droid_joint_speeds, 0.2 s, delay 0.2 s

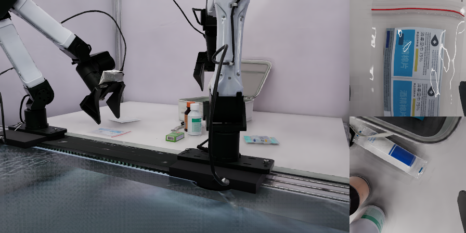R joints 26 82 60 -27 8 11, 340 -165 157, 66 15 -74, 21 -98 -1, 85. L joints -25 66 28 -31 38 60, 157 147 54, 0 -67 -74, -100 4 -3, 85. Camera -570 -490 237, 87 46 -19, 47 -88 0

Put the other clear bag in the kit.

[-0.04, -0.49, -0.33, 0.00, -0.12, -0.15, 0.00, -0.01, -0.01, 0.00, 0.01, -0.01, -0.03, 0.00]
